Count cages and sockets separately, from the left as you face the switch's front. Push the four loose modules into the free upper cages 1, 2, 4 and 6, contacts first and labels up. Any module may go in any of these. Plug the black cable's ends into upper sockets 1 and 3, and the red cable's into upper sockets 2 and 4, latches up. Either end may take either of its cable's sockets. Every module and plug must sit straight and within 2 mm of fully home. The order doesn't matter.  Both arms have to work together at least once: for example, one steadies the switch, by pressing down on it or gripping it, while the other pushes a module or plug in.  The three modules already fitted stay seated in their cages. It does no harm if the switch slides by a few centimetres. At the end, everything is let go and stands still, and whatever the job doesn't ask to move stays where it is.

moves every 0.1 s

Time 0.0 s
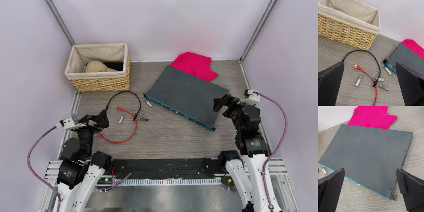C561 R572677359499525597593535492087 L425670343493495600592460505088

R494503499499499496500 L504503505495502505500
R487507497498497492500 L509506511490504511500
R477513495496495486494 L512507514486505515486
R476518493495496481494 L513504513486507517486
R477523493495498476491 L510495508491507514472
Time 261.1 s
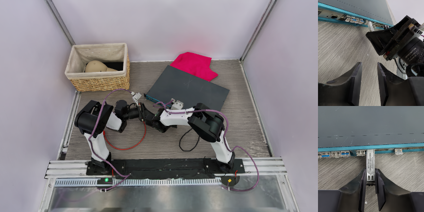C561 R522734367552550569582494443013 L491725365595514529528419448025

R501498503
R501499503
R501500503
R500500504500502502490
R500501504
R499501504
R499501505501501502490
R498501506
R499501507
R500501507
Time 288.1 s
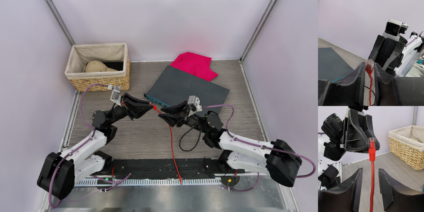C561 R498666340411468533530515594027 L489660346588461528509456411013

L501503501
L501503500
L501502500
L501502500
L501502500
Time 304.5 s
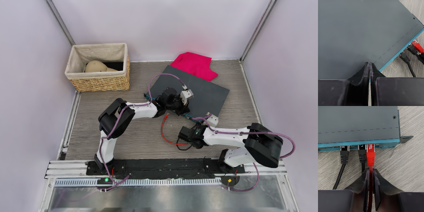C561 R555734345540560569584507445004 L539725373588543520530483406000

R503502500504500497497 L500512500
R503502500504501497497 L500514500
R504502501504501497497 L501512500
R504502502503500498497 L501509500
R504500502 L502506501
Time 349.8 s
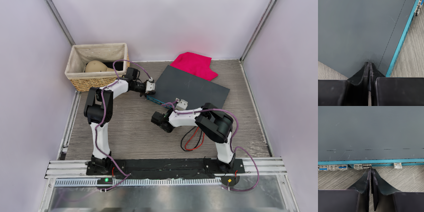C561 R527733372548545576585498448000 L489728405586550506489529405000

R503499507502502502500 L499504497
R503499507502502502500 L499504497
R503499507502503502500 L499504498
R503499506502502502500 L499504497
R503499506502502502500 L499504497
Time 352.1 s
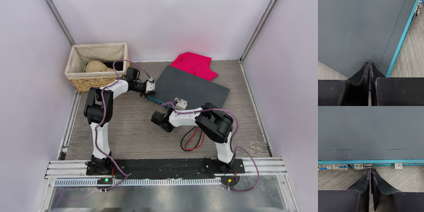C561 R527734372547546575586496449000 L489728405586550506489529405000

R504496512505503501500 L499504498
R505495512505503501500 L499504497
R505495512506503501500 L499504497
R505495511506503501500 L498504498
R505495511506503501500 L498503498
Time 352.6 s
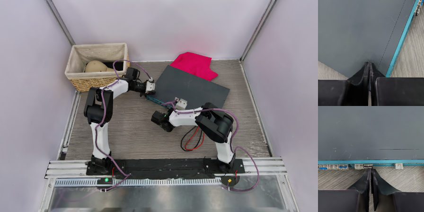C561 R527734372547546575586496449000 L489728405586550506489529405000

R505495512506503501500 L499503498
R505495511506503501500 L499503498
R505495512506503502500 L499502498
R505495511506503502500 L499503498
R505495511506503502500 L500502498
R505494511506504502500 L500502498
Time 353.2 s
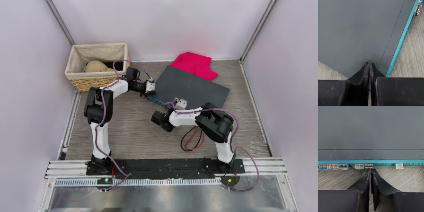C561 R527734372547546575586496449000 L489728405586550506489529405000

R505494511506504501500 L499502498
R505494511506504501500 L499502498
R505494511506504502500 L499502498
R502493505506503502500 L499494498
R498492500505502502500 L499486498
R492487488505500502514 L498471495498500501514
R486481476504498502507 L497455492498500501507
R484468470503497501522 L493448480499500500521
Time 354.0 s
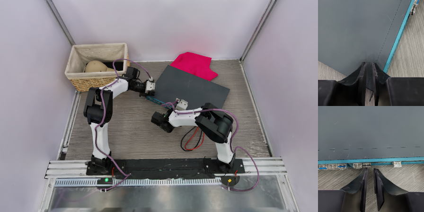C561 R526733370547545576585498448010 L488728402584554503489523403009

R482457467502497501514 L491442470502500498514
R486449468501498501532 L491438465507501495532
R493445470501500501520 L492437465510502493520
R499453473500500500521 L496442477512502492522
R502462475499500499509 L498449486512502492510
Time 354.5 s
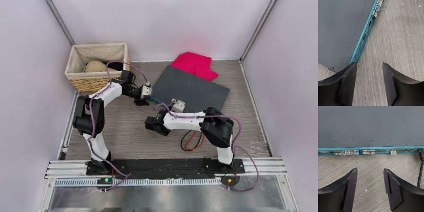C561 R520718363545544578586502449047 L482720385582558500489516402046

R504475480498500498506 L502457498513502492507
R503484484 L504461505513502492500
R501489486 L506462510513502492500
R499491487 L507461512514502491500
R497492488 L507460512514502491500
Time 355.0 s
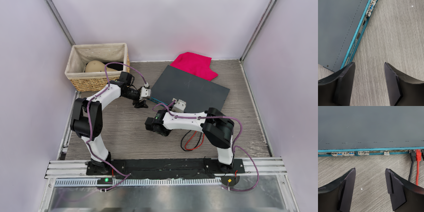C561 R522715361547543577585500448050 L481719383581558499489514402049

R496492489 L507460513514502491500
R496493490 L508462512513502492500
R499495493 L508469510511502492500
R501498496 L508479508507502494500
R501501498 L506488506504502496500
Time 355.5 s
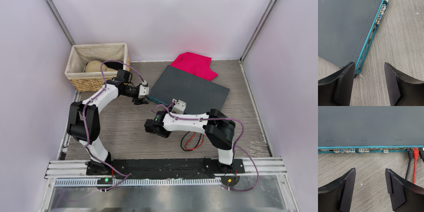C561 R521712359546543578586500449050 L482711385585553505489526404049

R500503499 L504493505502501498500
R500503499 L502497503
R499502500
L500504499
L499504499
L499504499
L499504499
L499504499
L499504499
L499504499
L499504499
L499504499
L499504499
L500503499
L499503499
L499503499
L500503499
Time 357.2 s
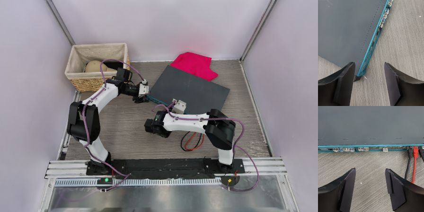C561 R521713358546545577586500449050 L483709386586551505489528405049

L500502499
L500502500
hold
hold
hold
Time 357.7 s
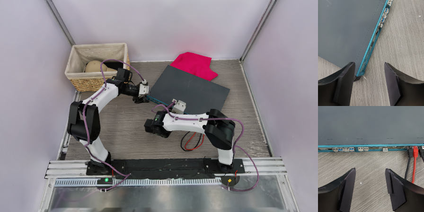C561 R521713358546544577586500449050 L483709386586551505489527404049

done
